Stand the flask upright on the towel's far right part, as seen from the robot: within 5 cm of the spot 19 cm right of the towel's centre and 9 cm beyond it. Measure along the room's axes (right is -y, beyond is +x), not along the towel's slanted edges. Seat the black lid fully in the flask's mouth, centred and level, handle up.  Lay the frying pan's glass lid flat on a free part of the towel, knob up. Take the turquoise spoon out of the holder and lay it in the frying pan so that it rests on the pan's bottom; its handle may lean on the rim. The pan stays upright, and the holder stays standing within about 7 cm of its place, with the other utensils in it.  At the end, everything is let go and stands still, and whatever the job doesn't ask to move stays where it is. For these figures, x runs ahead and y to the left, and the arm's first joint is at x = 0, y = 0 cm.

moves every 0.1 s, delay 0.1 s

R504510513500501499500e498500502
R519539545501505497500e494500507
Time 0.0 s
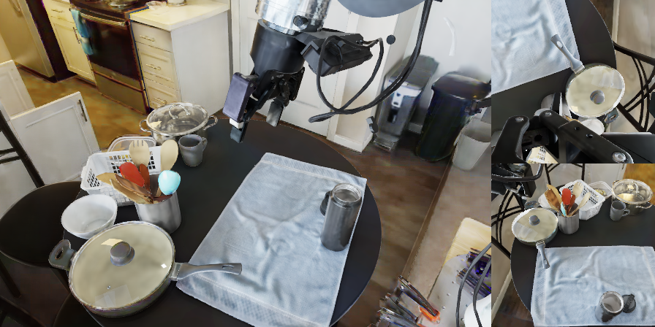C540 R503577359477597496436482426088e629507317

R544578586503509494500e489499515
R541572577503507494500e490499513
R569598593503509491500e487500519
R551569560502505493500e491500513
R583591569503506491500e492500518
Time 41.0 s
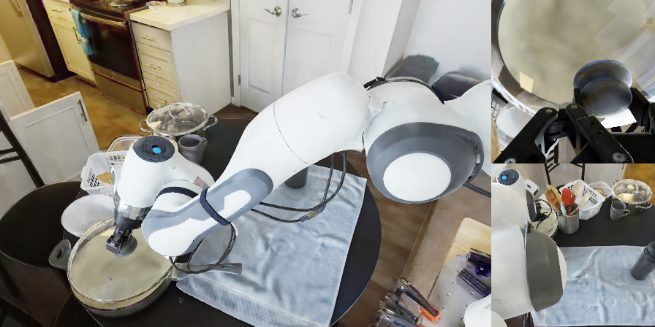C540 R422666375459591511474500403052e554564344

R499502500
hold
hold
hold
hold
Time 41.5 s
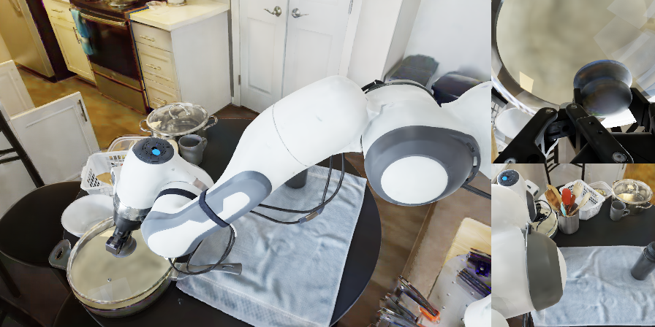C540 R422667375459591511474500403052e554564344

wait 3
R516500495
R530500491
R536500489
R548497489
R556493491500499499490
R564490492
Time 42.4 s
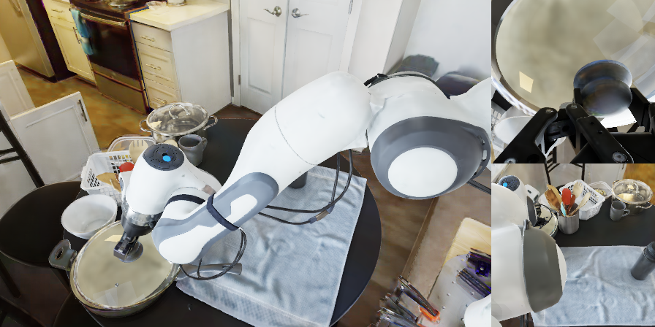C540 R429670373459590511475500403052e556559344

R556489493
R559489498500499499490
R560489501500498500490
R564489504500497500490
R554489503500497500490
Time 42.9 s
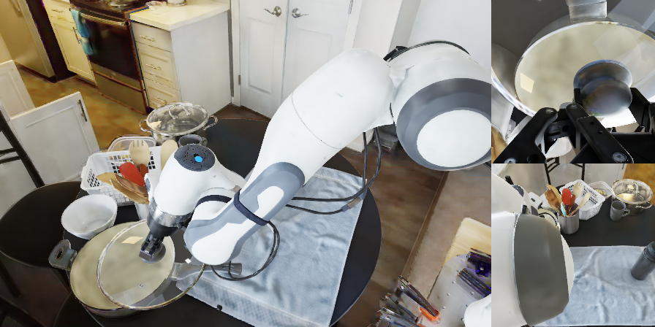C540 R444670374459591511475500403052e562549345

R554489505500495500490
R553488507500494500490
R555488511500494501490
R546488508500495501490
R547487510500494501490
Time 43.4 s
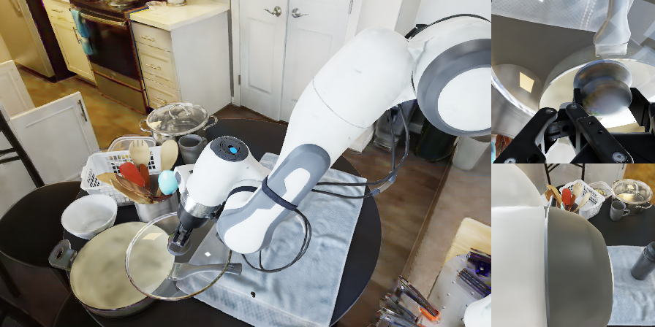C540 R459670381460591510478500403052e569542350

R547487511500494501490
R550486513500493501490
R542486510500494501490
R543486511501494501490
R544486511501494502490
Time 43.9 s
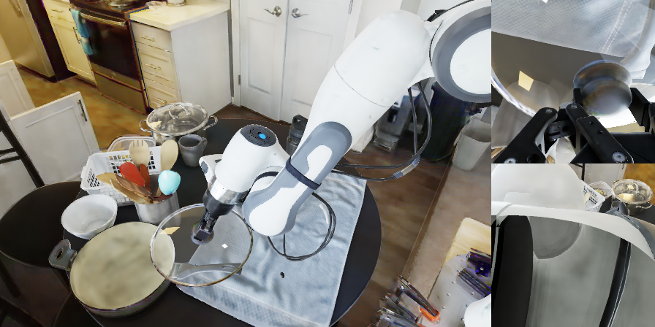C540 R473670389460591507483500402051e578538360

R547486512501493502490
R540487508501494502490
R541487511501495501490
R542486511501494502490
R545486513501494502490
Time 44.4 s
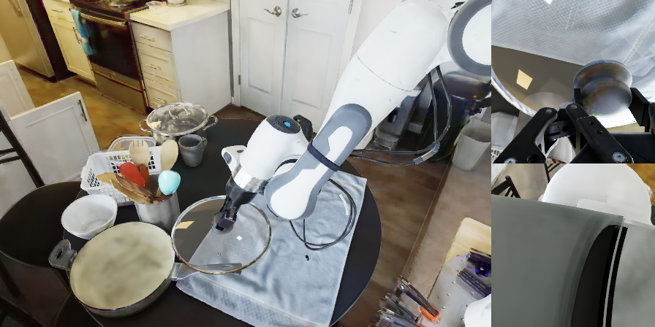C540 R485670396460591504487499401051e587535367

R538485509502495502490
R539486511502495502490
R540486510502494502490
R543486511502493502490
R536486508502494501490
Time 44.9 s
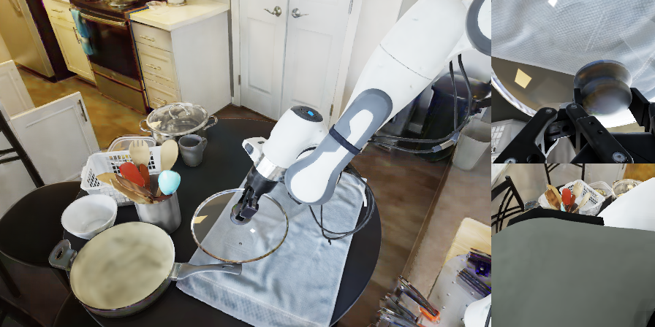C540 R499670405458591502492498400051e599534374

R536495509502495501490
R535503508502495500490
R536509508501494500490
R525506503501495501490
R516516499500495502490
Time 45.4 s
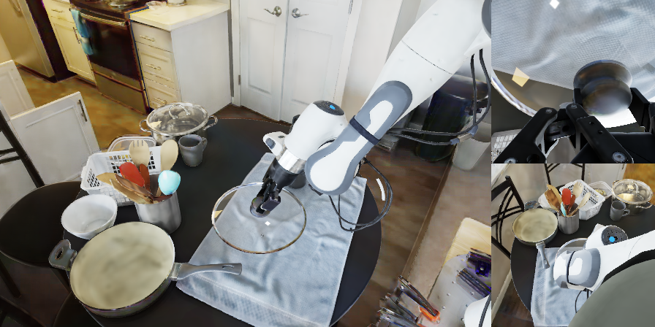C540 R511673412460591502495500400051e606535379

R508526495501496502490
R503535494501496503490
R499528495501497503490
R495531497502498503490
R492533499502498503490
